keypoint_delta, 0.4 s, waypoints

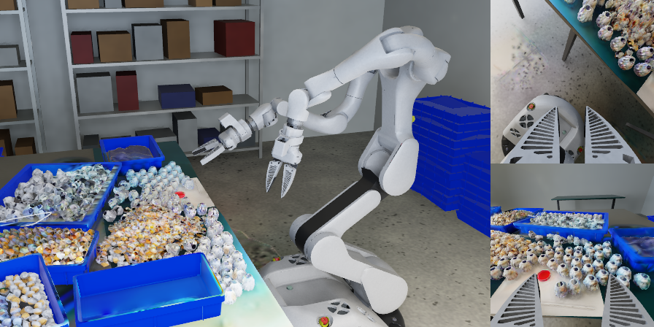R -189 698 1987, -83 46 -31, -34 3 94, 119. L 109 716 1683, -24 97 -6, -87 -18 46, 47. Base. Camera 816, 0 34 94, 100 0 0

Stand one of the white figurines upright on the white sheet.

R500499500498500504501500496 L499500499497499503505500498 B519499497
